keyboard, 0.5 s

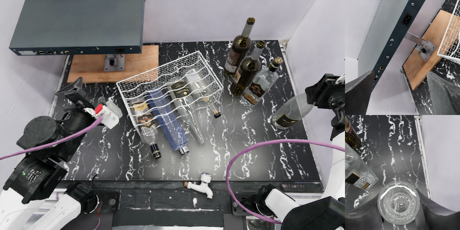R 454 548 343, 8 41 91, 100 1 -9, 37. L -230 461 288, 31 9 95, 49 84 -24, 77. Camera 789, -2 91 42, 100 2 0

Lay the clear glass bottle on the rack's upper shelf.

R> a7 r67 s6 i1 q1 l3 x37 L> x1
